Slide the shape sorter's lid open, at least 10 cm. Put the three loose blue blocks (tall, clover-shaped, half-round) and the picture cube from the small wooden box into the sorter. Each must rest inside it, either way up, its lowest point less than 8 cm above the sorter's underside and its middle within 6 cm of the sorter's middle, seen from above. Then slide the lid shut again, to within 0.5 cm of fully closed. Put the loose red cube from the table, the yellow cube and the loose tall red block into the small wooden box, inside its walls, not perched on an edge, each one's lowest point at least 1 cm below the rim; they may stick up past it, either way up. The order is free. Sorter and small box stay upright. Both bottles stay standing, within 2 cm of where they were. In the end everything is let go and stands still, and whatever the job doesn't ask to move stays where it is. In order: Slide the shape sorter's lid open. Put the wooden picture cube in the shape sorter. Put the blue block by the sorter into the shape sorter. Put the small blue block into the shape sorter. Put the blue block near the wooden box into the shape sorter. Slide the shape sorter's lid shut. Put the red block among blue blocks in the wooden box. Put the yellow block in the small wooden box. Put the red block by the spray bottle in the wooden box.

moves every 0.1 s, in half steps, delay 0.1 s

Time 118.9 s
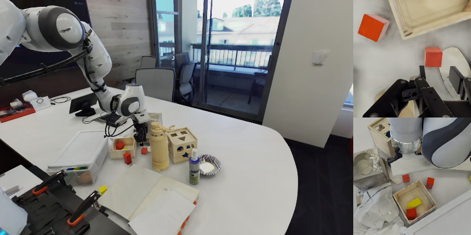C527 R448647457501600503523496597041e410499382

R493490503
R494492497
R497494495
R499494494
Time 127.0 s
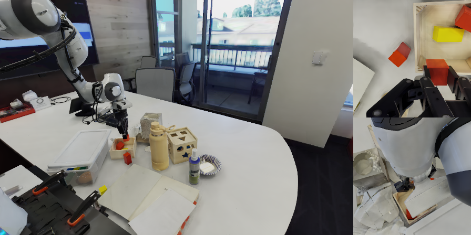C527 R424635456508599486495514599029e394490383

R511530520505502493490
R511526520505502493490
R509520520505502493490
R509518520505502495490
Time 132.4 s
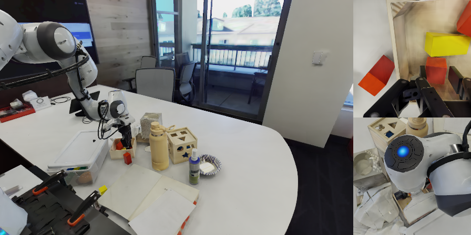C527 R425658458509599489497511599039e396507390

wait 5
R498462489498500502500
R495424481496500501500
R493404460
R488396439
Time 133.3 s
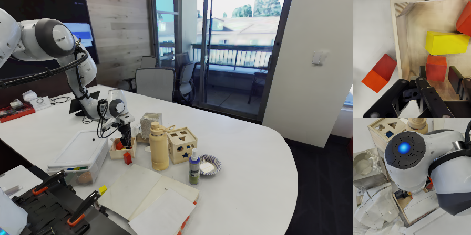C527 R425655458508599490497511599039e396504389

R485412412
R484432394
R489456413
R491470413498506498500
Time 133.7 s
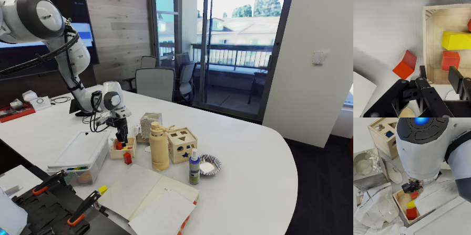C527 R423643449507599488498512599039e395491383

R491476411498512498500
R493480415500514498500
R489478411498524500500
R486476408498530500500
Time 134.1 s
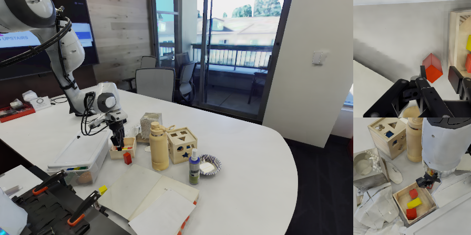C527 R421642436506599487501513599039e394484379

R485474410498532500500
R486474408498534502500
R484472406498538502500
R485474410498538502500
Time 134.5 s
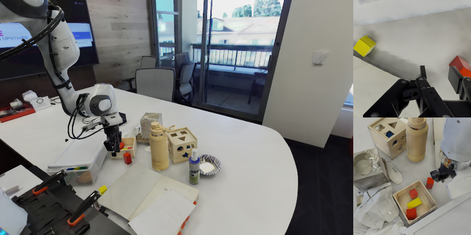C527 R419640423502599484514515598039e394479375

R488474408498540502500
R488474408499540504500
R489474413499538504500
R487476410499538504500
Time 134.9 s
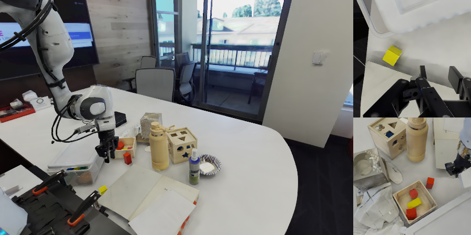C527 R417638409498598482530517594039e394474370

R485476412499538504500
R482478418499536504500
R482488420502532502500
R484496428502528502500
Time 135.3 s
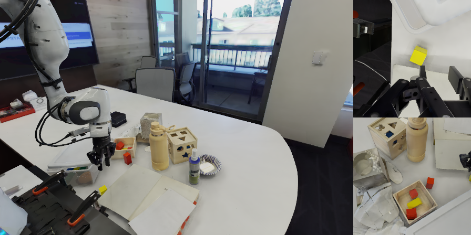C527 R415636395493598482544520587039e396469365

R486502441502522502500
R492514466502516502500
R496522487502510500500
R500528502502506500500
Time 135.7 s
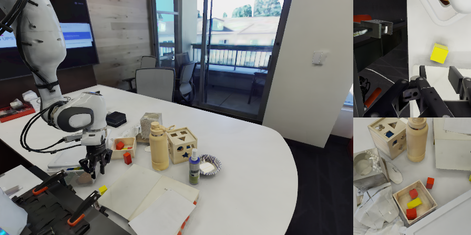C527 R413637385490598482552520583039e398468363

R501532506
R501534508
R503534509
R506534513
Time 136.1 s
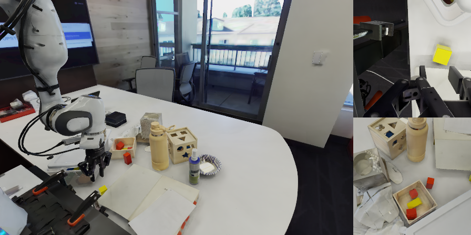C527 R412640384490598483553519582039e400470364

R505534515
R507532516
R507526516
R507520516
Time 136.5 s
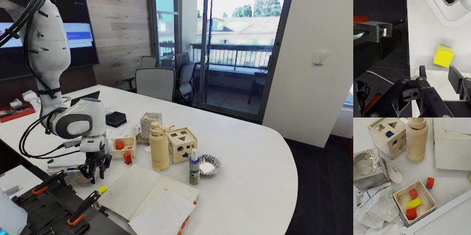C527 R412643383490598483554519582039e401472367

R505516515
R505514517
R504512513
R503510509
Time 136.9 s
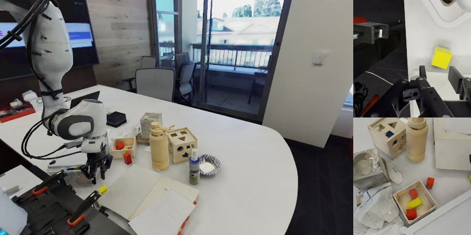C527 R413644385490598484554519582039e402474368

R501506504
hold
hold
hold
